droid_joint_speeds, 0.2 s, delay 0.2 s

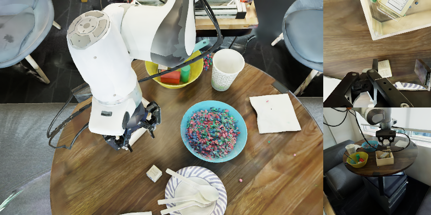R joints -19 31 5 -91 11 129 -56, 710 -151 92, 18 16 -97, -55 84 4, 60. Camera 938 -98 728, -45 0 -89, 0 100 0

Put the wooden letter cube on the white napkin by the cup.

[-0.05, 0.15, 0.09, 0.12, 0.05, 0.03, -0.21, 0.32]
